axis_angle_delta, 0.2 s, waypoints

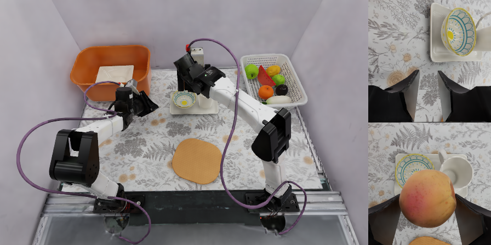R 438 -3 229, 80 1 -60, 1 -100 1, 73. L 410 183 108, 75 -39 -54, 0 -81 59, 28. Camera -128 24 852, 52 2 -86, 0 -100 -2

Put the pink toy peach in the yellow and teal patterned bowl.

right position: 0.3 2.3 -1.3; rotation: -0.12 -0.39 -0.91 7.6; gripper: 3.3
left position: 0.0 0.0 0.0; gripper: 2.9
